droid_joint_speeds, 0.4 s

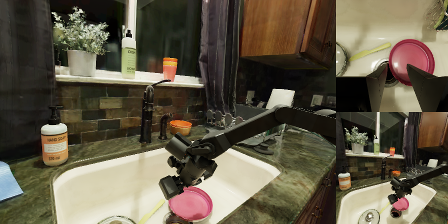R joints 26 143 105 -27 23 24, 528 187 -86, 52 -17 -84, -9 -99 15, 36. Camera 158 565 288, 77 -61 -19, -61 -79 8

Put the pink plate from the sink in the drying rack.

[-0.01, 0.46, 0.34, 0.05, 0.01, 0.00, 0.57]
